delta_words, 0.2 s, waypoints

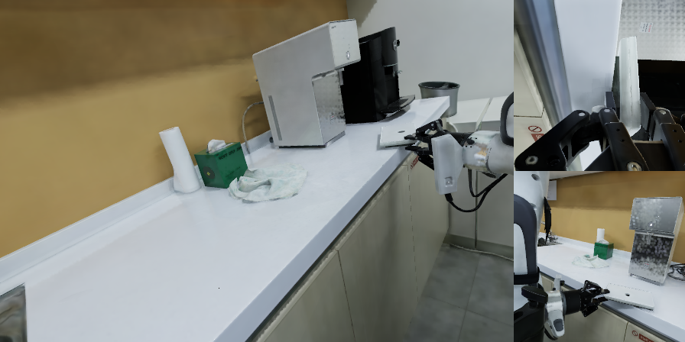R 380 268 710, -31 4 95, -1 -100 4, 25. Camera 281, -8 32 94, 97 26 0

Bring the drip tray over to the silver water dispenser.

R left 4 near 1 tipaway 0 close 25
